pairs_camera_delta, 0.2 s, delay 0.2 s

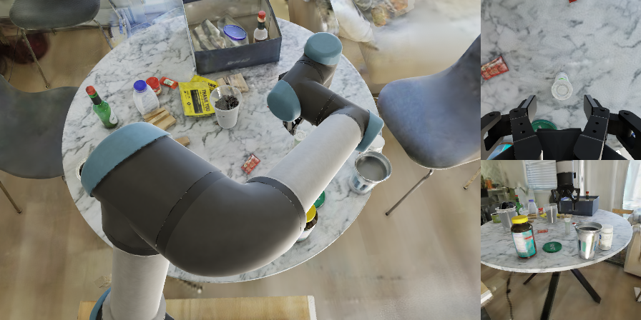R 174 -98 952, 1 46 89, 87 -45 22, 58. Camera 943, 0 -46 -89

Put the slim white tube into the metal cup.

position x=+6 y=+6 z=+2 rotation rx=-0.1 ry=-0.3 rz=-0.5 grip=+1
